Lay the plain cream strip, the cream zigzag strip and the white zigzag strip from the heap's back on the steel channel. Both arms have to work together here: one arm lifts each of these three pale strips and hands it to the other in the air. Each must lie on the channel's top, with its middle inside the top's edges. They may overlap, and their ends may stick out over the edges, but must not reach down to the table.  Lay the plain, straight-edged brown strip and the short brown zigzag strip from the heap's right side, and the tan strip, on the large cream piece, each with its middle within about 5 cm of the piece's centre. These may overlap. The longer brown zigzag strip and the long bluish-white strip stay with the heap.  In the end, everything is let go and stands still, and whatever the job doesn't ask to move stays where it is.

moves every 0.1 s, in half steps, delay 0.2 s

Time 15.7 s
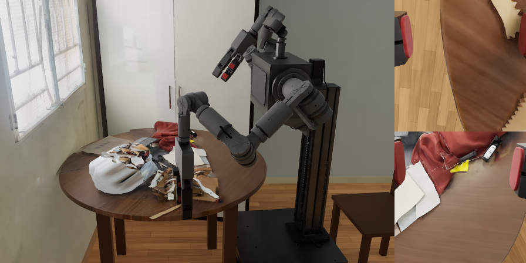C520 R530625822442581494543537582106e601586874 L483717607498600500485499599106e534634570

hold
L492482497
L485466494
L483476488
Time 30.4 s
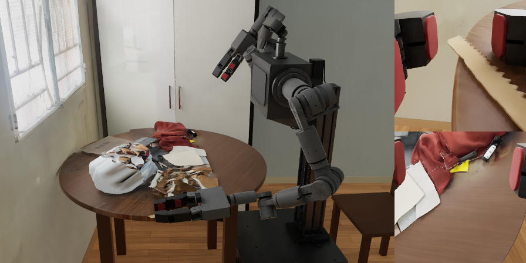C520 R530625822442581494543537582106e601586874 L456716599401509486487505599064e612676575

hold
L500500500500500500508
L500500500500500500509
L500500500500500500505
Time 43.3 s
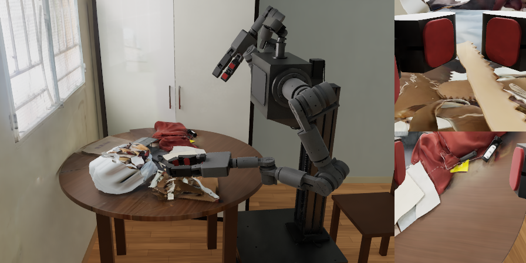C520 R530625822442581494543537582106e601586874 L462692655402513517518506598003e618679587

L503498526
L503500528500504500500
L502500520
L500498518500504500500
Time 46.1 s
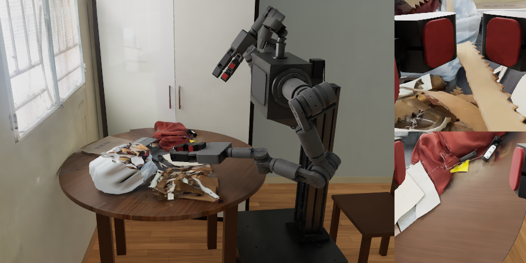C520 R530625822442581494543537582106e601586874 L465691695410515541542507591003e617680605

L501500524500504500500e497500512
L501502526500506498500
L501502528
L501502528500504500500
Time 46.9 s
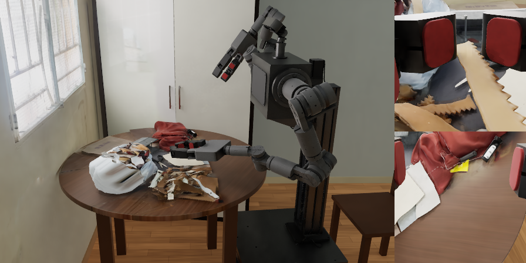C520 R530625822442581494543537582106e601586874 L465691707413516546548507588003e613681609

L499502526500504498500
L499504528500506498500
L501504526
L501504526500504500500
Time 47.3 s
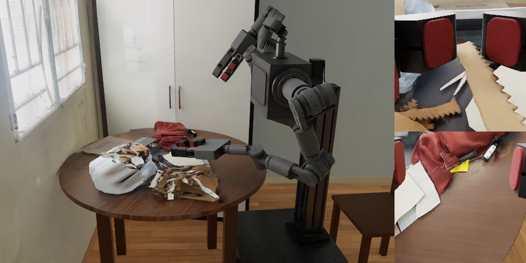C520 R530625822442581494543537582106e601586874 L466692712414516549551506586003e611681610

L501504528500506500500
L501504528500506500500
L500502520
L500504520500504500500
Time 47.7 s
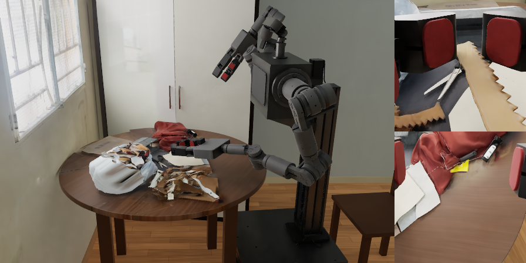C520 R530625822442581494543537582106e601586874 L466693718417517552554507584003e608681612

L501506524
L501506526500504498500
L501504528500506498500
L499506526
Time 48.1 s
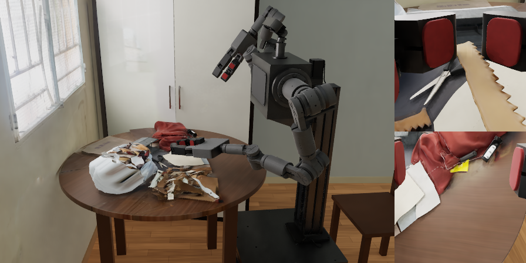C520 R530625822442581494543537582106e601586874 L466694722418517555556506583003e606681613

L499506526500504500500
L501504526500506500500
L500504520
L500508520500504500500
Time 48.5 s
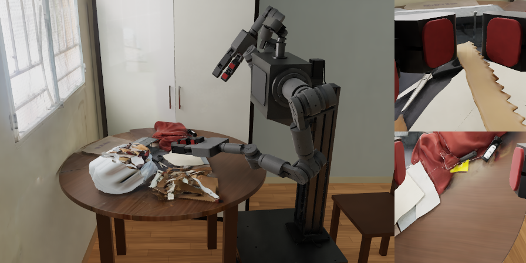C520 R530625822442581494543537582106e601586874 L467695728420517558559506580003e603681615

L501508524500506500500
L499510524
L499510524500504498500
L501508526500506500500e474500497
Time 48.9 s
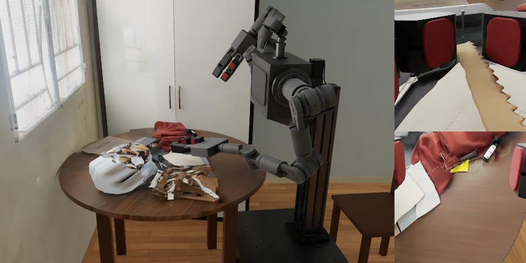C520 R530625822442581494543537582106e601586874 L467697734422517561562507578003e600681616

L501510526500506500500
L499510524500506500500
L498506516
L499512510500504500500
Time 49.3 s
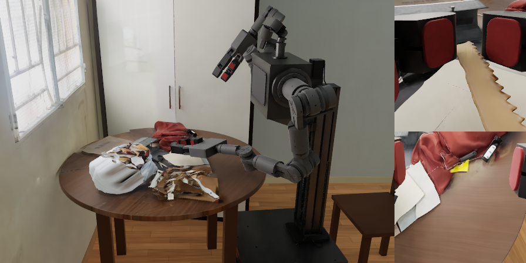C520 R530625822442581494543537582106e601586874 L467699739425518564565506576003e597681617

L499524506500506500500
L499526506500506500500
L501526508498506500500e470502481
L501520506e453502465
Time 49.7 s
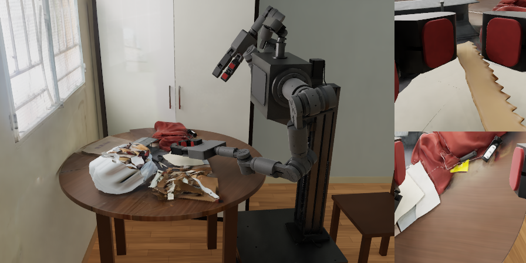C520 R530625822442581494543537582106e601586874 L467703741428518567568506573003e595680617

L498516500
L498518500
L498514500
L498508500
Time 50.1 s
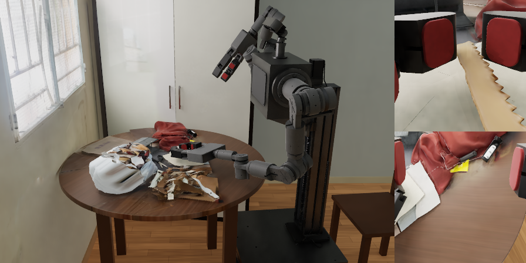C520 R530625822442581494543537582106e601586874 L468708743429519568570505571003e589680613

L500504500500500500540
L500502500500500500540
L500500500500500500518
L500500500500500500521
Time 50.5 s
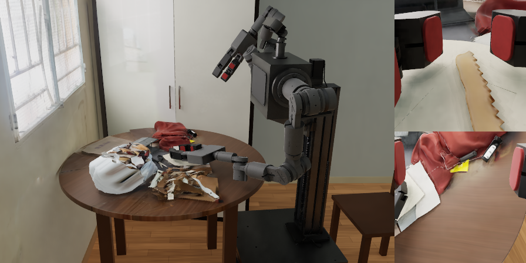C520 R530625822442581494543537582106e601586874 L468709743429519568570505571034e586680611

L498500500
hold
L500500500500500500509
L500500500500500500514
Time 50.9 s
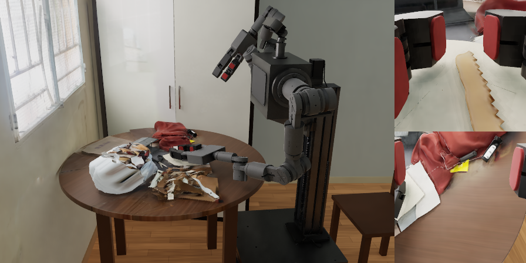C520 R530625822442581494543537582106e601586874 L468709743429519568570505571043e585680611

L500500500500500500506
hold
hold
hold
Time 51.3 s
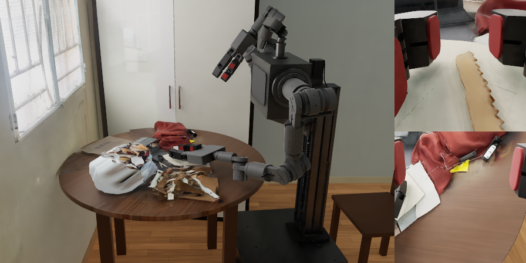C520 R530625822442581494543537582106e601586874 L468709743429519568570505571055e585680611

L500500500500500500509
L500500498500500500511
L500500500500500500505
hold
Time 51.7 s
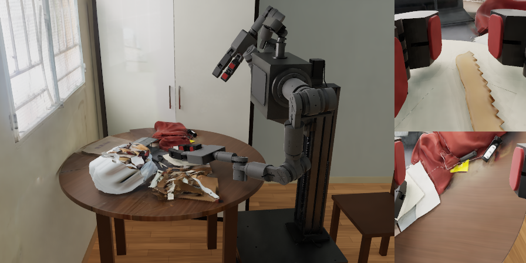C520 R530625822442581494543537582106e601586874 L468709743429519568570505571058e585680611

hold
L500500498500500500507
L500500500500500500509
L500500500500500500509
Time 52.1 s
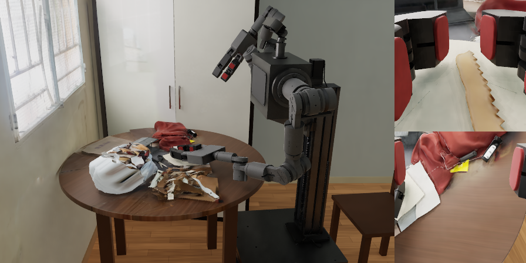C520 R530625822442581494543537582106e601586874 L468709743429519568570506571050e585680611

hold
hold
hold
L500500500500500500507
